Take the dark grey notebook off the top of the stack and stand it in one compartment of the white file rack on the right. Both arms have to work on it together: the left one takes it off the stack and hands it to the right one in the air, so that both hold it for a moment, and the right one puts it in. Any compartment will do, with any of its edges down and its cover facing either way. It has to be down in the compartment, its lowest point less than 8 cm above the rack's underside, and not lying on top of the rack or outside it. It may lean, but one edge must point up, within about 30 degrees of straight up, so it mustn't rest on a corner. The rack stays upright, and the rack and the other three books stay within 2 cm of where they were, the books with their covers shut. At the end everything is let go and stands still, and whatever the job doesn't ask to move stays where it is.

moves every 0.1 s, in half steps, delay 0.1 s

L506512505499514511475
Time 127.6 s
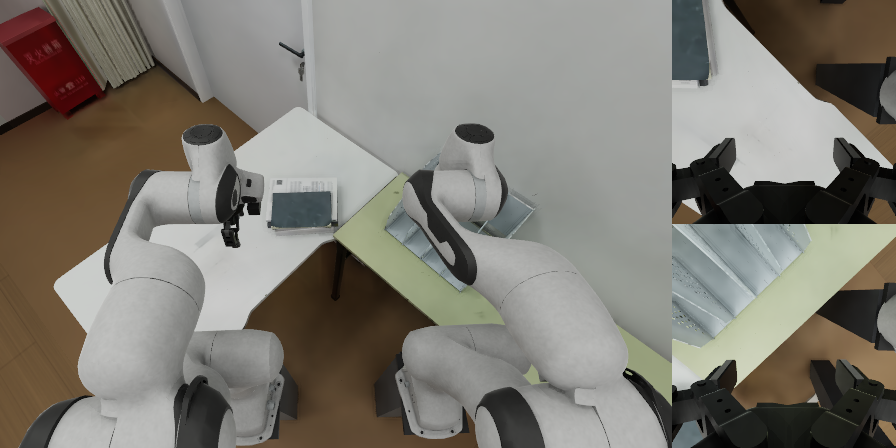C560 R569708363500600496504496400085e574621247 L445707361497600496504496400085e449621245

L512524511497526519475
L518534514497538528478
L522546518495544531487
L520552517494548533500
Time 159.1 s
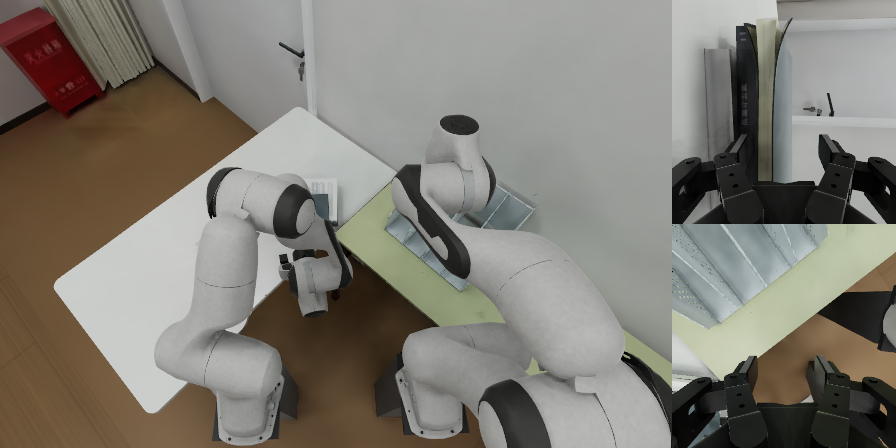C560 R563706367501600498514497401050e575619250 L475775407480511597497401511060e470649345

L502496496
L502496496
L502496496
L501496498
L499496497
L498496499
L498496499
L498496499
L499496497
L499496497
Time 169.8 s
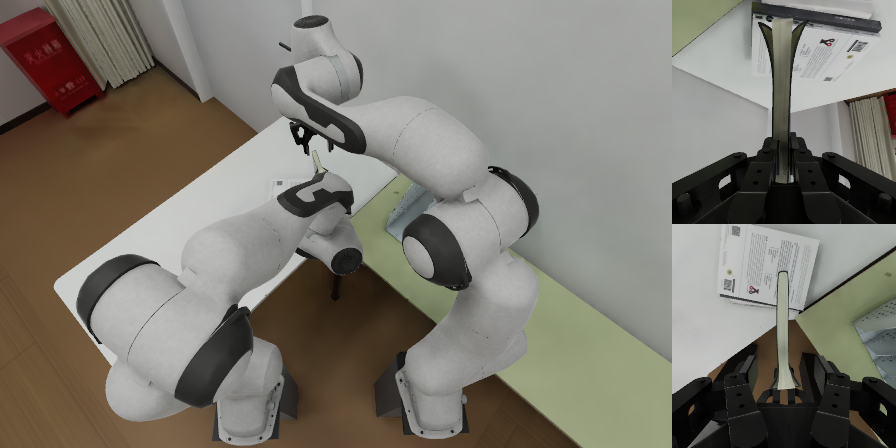C560 R495691412501600492598500519050e557621315 L499722394484556581402501480008e455613275

R496568498
R494558499
R493548501
R493540501
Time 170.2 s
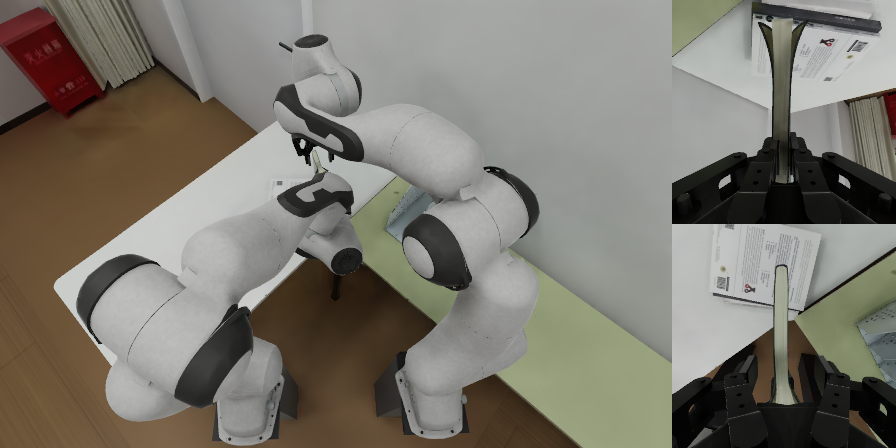C560 R496701411502600492598499519050e557621315 L499722394484556581402501480008e455613275

R492526503
R491522504
R491518504
R490520506
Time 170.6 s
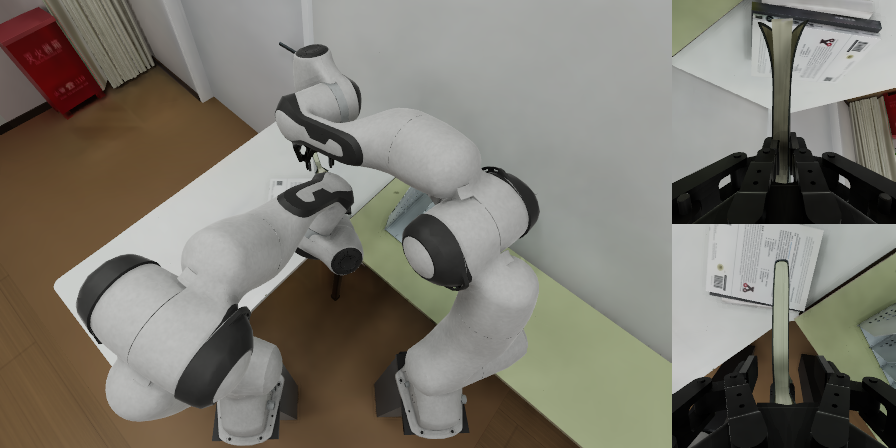C560 R496704411502600492598499519050e557621315 L499722394484556581402501480008e455613275

R493522505
R493522505
R492520507
R492514507503502499460
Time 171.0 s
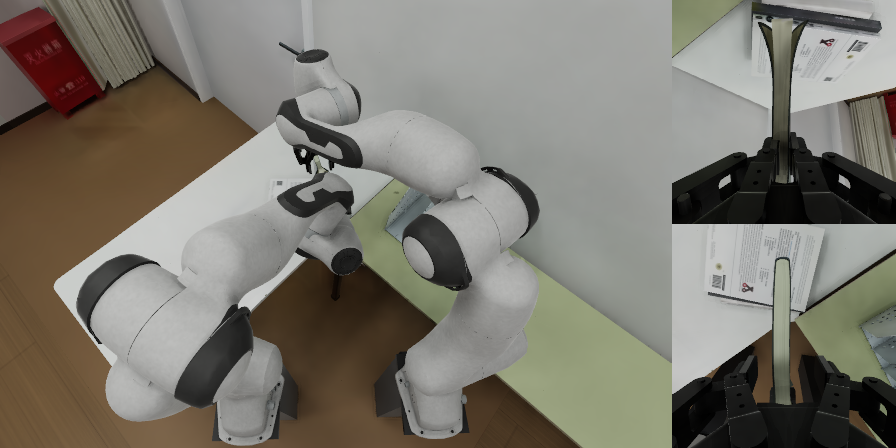C560 R496707411502600492598499520050e557621315 L499722393484556581402501480008e455613275

R491510509503502499460
R489506508504502502460
R488506510504502502463
R488506510504502502472
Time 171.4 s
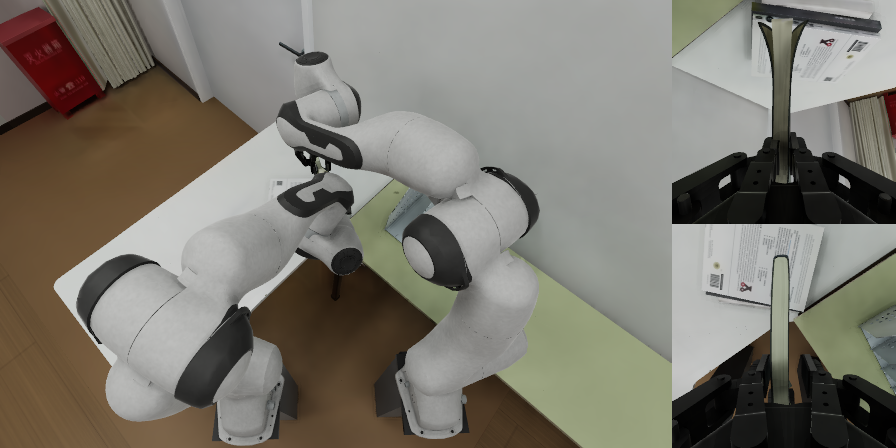C560 R496708410503600493598499520020e557621315 L499722393484556581402500480008e455613275

R491506509504502502480
R496506512502504501488
R496506512502502501489
R496504512502502501489
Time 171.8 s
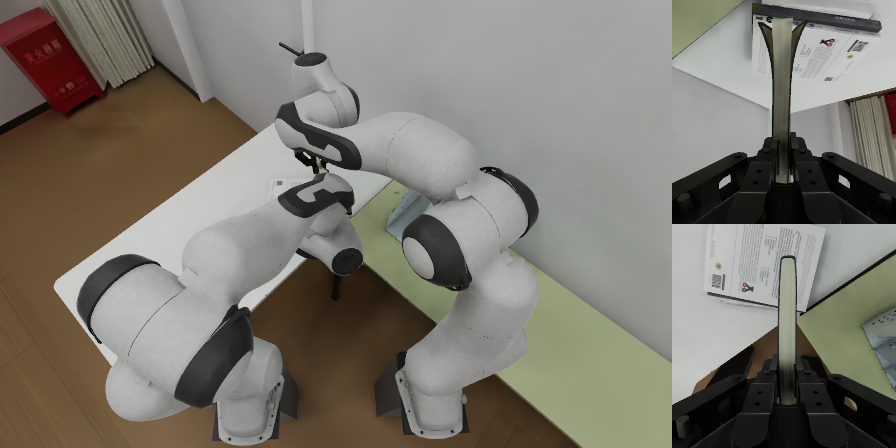C560 R495708410503600493598499519011e557621315 L500722393484556581402500480008e455613275

R496504512
R496504512
R497504510
R499504511
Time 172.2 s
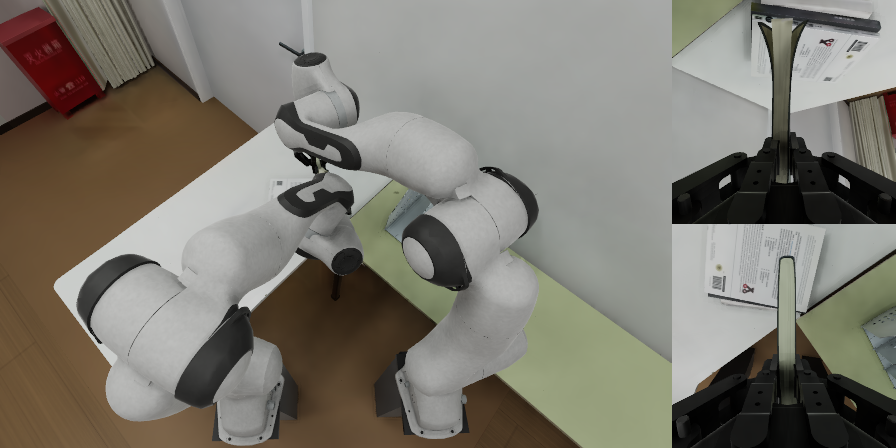C560 R495708410502600493598499519011e557621315 L499722393484556581402500480007e455613275

R499504511
R499504511
R500504509
R500504509
R500504509
R500504509
R500504509
R500504509
R500504509 L502500501500500500537
R500504509 L502500501500500500537
R500504509 L502500501500500500535
